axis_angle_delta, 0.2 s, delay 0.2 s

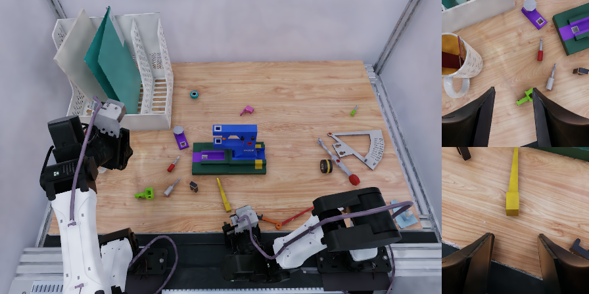R 106 16 22, 90 32 -28, 34 -94 2, 47. L 229 302 238, 78 -26 -57, -34 -94 -4, 37. Camera -200 51 920, 53 0 -85, -1 -100 -1

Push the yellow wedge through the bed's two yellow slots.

right position: 0.1 0.3 0.5; rotation: 0.52 -0.48 -0.71 1.0; gripper: 4.8
left position: 0.0 0.0 0.0; gripper: 3.6
